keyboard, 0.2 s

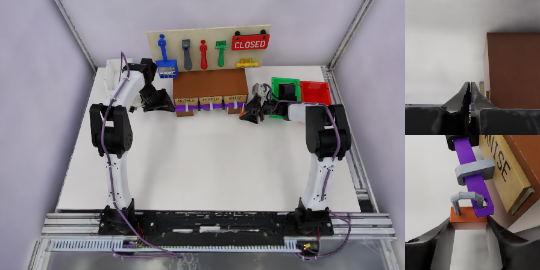R 143 897 602, -94 27 20, 21 1 98, 38. L -150 862 601, 26 97 1, -6 1 100, 0. Camera 957, -2 87 49, 100 3 0

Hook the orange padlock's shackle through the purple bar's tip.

R> r1 x15
